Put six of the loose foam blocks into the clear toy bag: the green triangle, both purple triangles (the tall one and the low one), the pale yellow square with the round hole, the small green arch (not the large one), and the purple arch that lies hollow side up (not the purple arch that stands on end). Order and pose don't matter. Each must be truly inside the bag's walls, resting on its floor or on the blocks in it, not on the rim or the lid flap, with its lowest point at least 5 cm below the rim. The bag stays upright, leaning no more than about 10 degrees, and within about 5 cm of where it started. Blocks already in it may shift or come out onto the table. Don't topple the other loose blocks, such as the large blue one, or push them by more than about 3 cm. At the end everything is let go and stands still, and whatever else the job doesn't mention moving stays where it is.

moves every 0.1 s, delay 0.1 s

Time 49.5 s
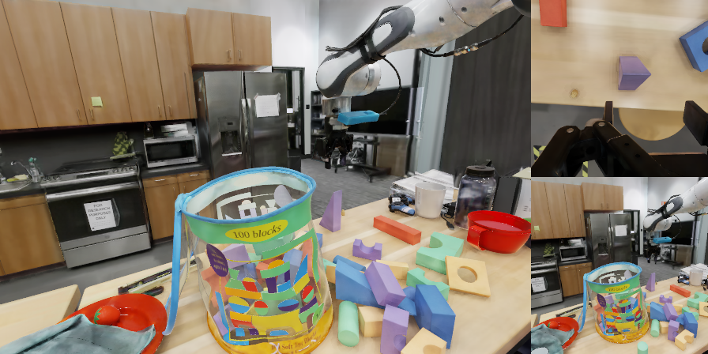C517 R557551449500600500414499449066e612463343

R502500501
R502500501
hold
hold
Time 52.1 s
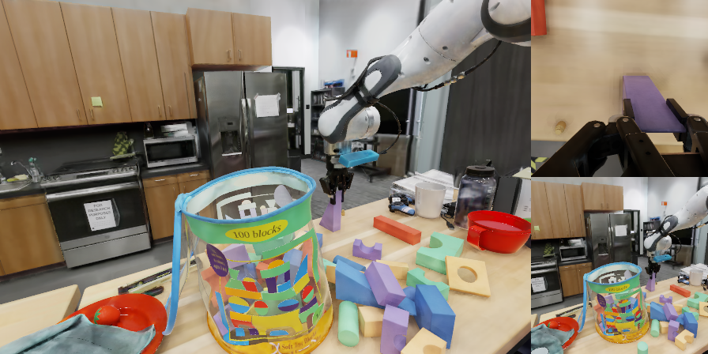C517 R559581447500600499413500450035e608468350

R497503505
R497504504
R498503504
R502482511
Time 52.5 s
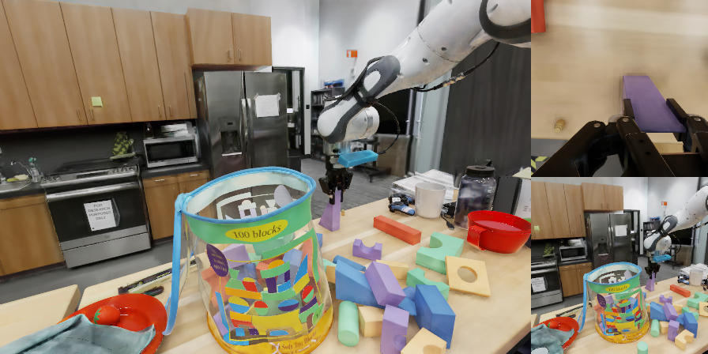C517 R558581448500600500413500450035e608469350

R505460519
R508451520
R511448515
R511462506497499499490
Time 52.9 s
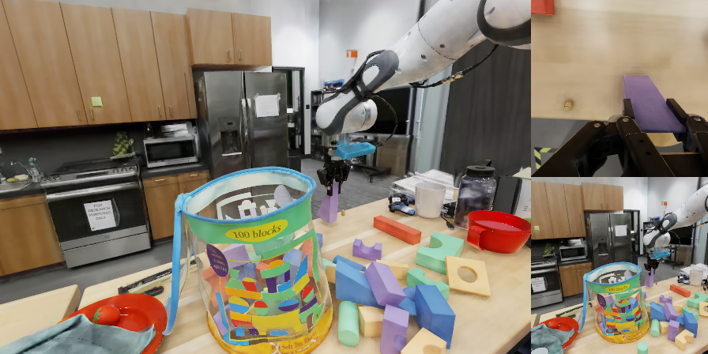C517 R557574454499600503413500451035e608469351

R510476498496499499490
R509487493496498499490
R509492492496498499490
R509493491497498499490
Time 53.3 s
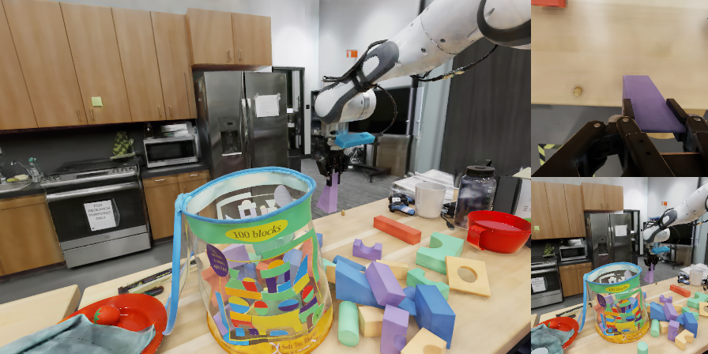C517 R558568457499600503412501452035e609469351

R509493492497498499490
R507493493497498500490
R506493494
R503494495
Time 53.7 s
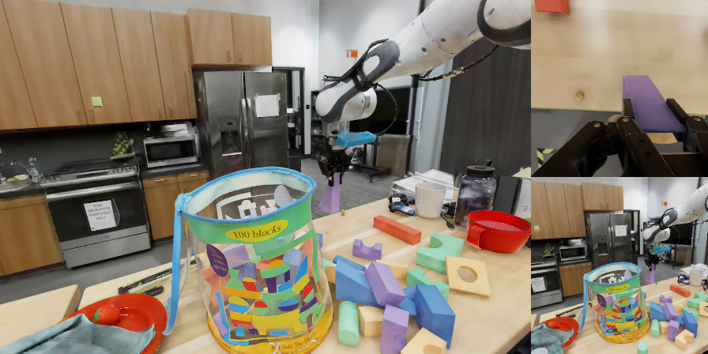C517 R560567456500600500413500451035e609469351

R500495495
R498497496
R498500496
R499502497
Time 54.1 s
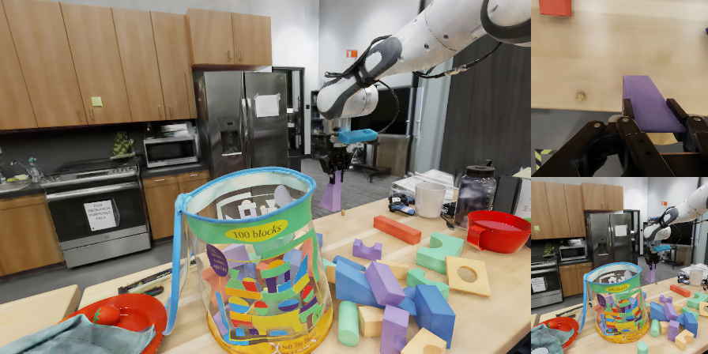C517 R560565455500600500413500450035e610468350

R501503498
R501502499
hold
hold
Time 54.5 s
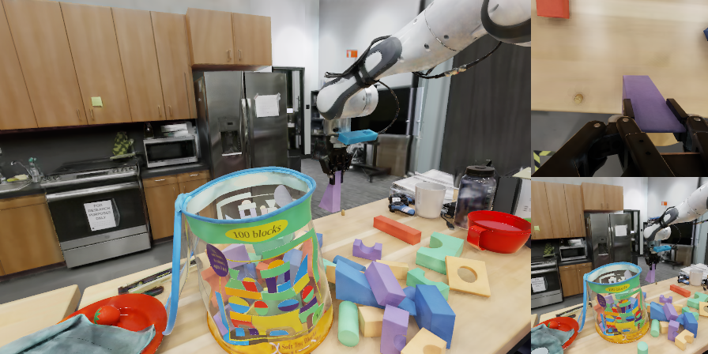C517 R560566455500600499413499450035e610468350

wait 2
R499477501501503500490
R499455501501507500490
R495434496501511500490
R492421492500514499490
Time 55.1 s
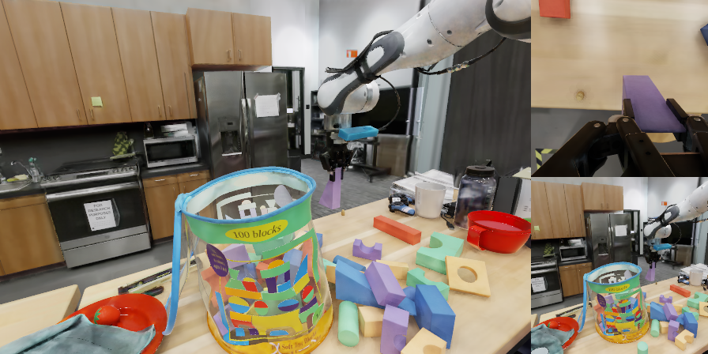C517 R560560455499600500412499452035e610467348

R484421483500515499490
R476425477499515499490
R468436471499515498490
R464443468499515498490
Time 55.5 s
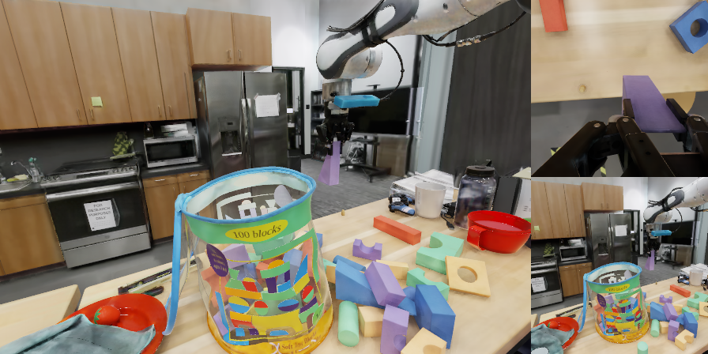C517 R556536449498600501407498463035e612462342

R461451465499515498490
R460455464499516498490
R459458462500516498490
R459459462500516497490
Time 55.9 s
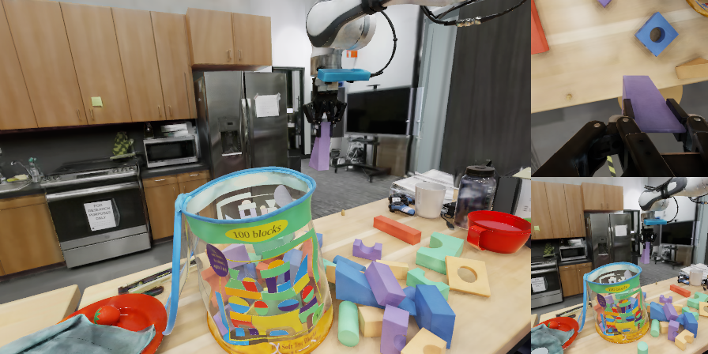C517 R544521437497600500403497475035e611459337

R459460461500515497490
R459460461500515497490
R463466466501515497490
R467472471501514496490
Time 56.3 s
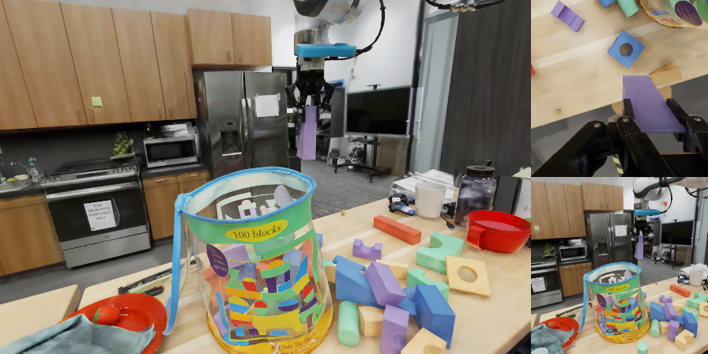C517 R531509423497600499401497486035e609458333

R470478474501513496490
R471483476501512496490
R469487477502512496490
R468489477502512496490
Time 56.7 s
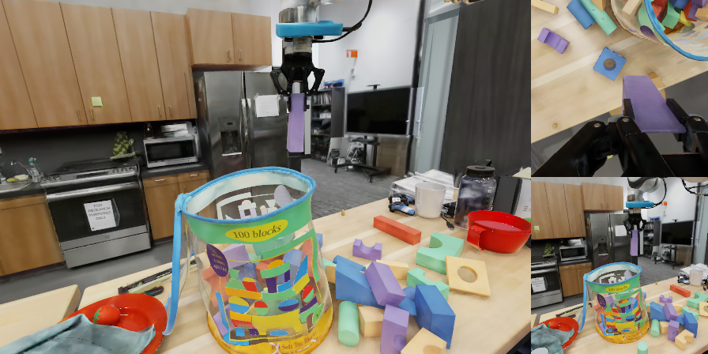C517 R521501411496600498400496496035e606458330

R466494476502512496490
R465497476501512496490
R464500476501512496490
R464504477502512496490
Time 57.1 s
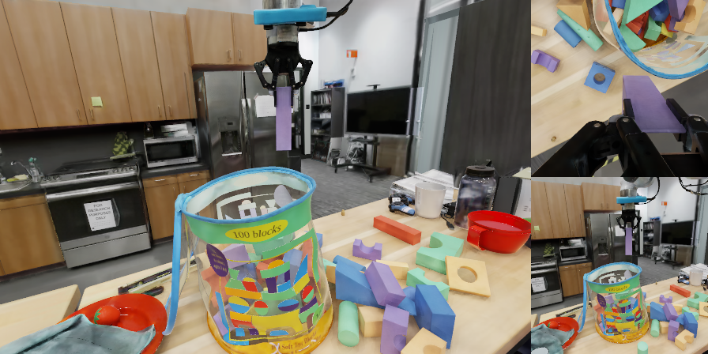C517 R512498400497600498400497504035e604459328

R464507477502512496490
R464510477502512496490
R465515478502512497490
R465520479502513497490
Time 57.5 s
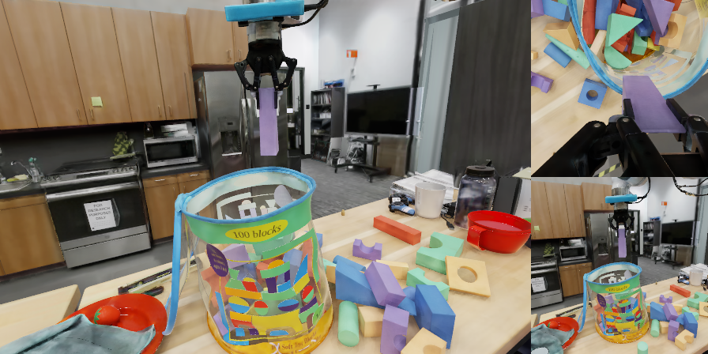C517 R501500388498600498401498513035e600460327

R465523480503513497490
R471520489503510498490
R474527491503510498490
R476534493503511499490
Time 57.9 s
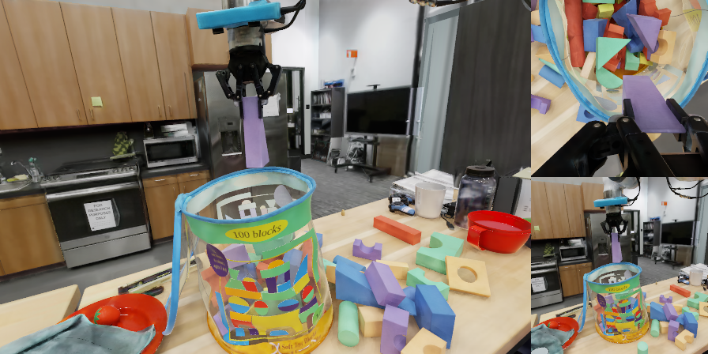C517 R494504381499600497402499520035e597461326

R477538493503511499490
R480545494503509498490
R484549495503508498490
R486552497504507498490
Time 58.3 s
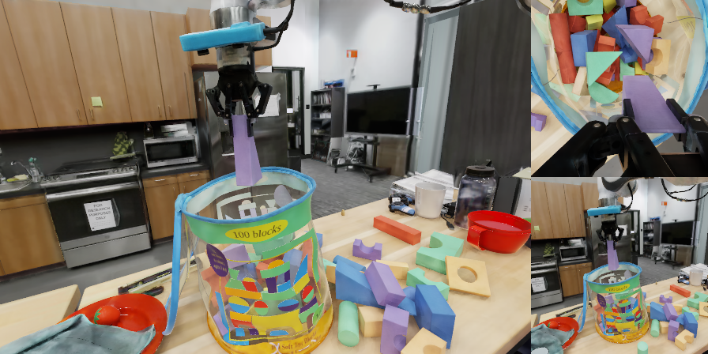C517 R488514376499600497403500526035e595462325

R490541501504506499490
R493542503504505499490
R495543504504504499490
R497548505504504499490
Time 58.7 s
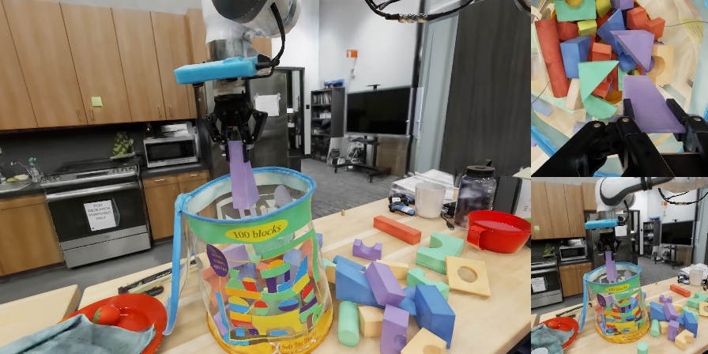C517 R486526375499600497404500529035e595462325

R498552505503503499490
R499554505503503499490
R499554506503503499490
R498550507503503499490
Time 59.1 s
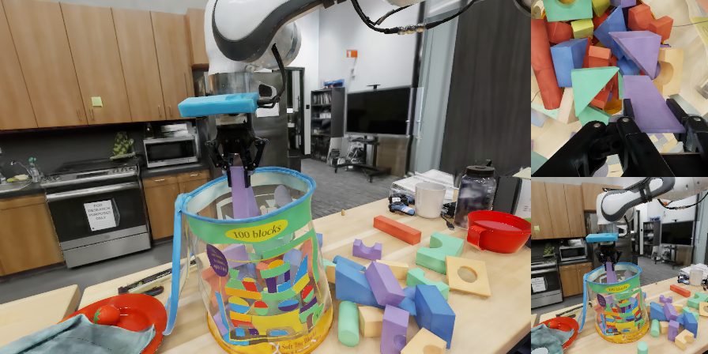C517 R486542374499600497404500529035e594462325

R498545508503503499490
R497541509504503499490
R497539509504503499490
R497533509504503499490
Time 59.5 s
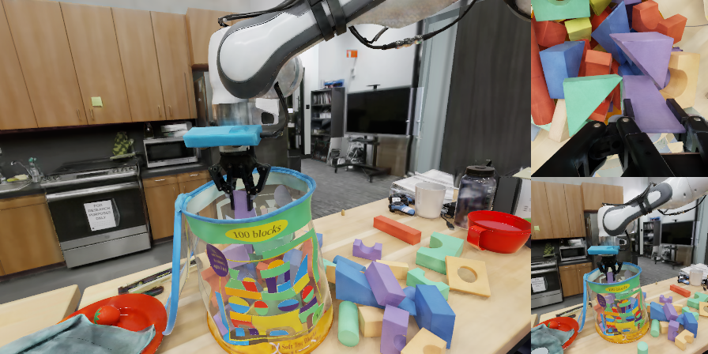C517 R486553373499600497404500529035e594463326

R497527509503503499490
R496520509503503499490
R496514509503503499490
R496510509503502499520
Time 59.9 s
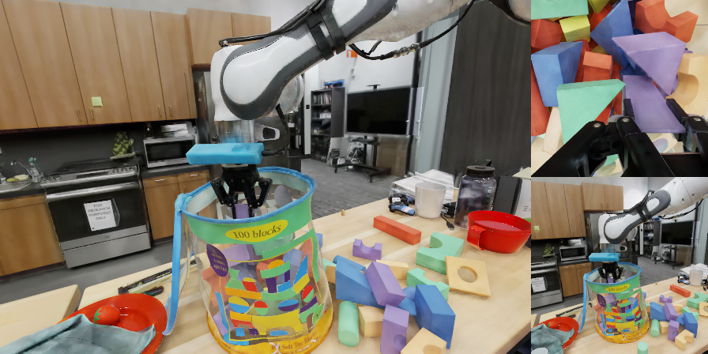C517 R486559373499600497404500530035e593463326

R495507509503502499520
R495506510503502499520
R495506510503502499513
R495506510503502499500
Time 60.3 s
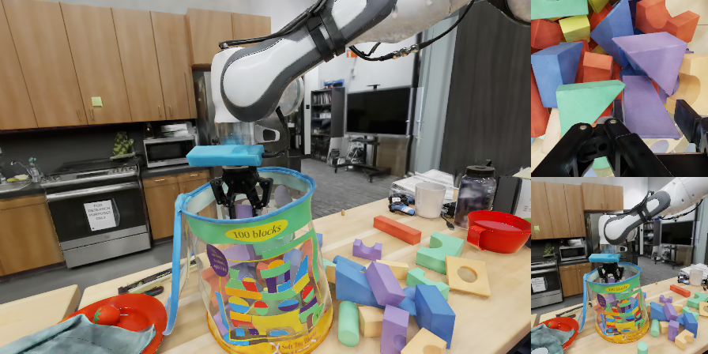C517 R486560374499600497405500530053e592464326

R495506508503502499500
R495504505
R495502503
R496500501
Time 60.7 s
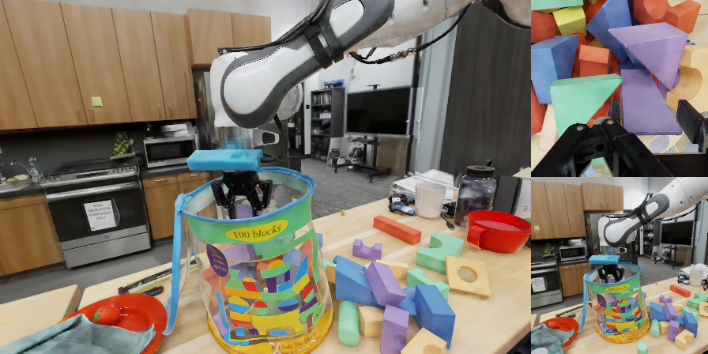C517 R486562376500600500405500531055e591464327

R497498500
hold
hold
R502477499
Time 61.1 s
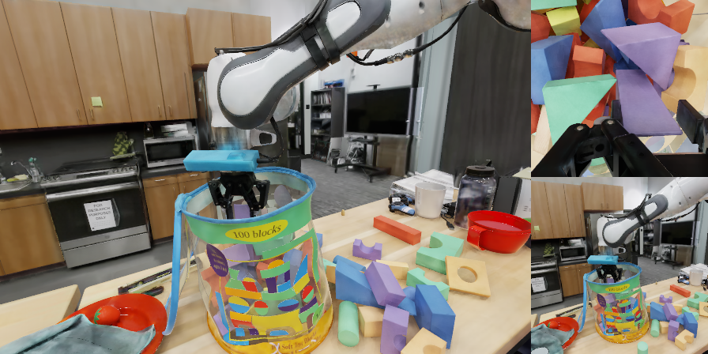C517 R485562376500600501405499531055e591465327

R503455499
R504435499499497499500
R505422497499494499500
R511417496499489499508
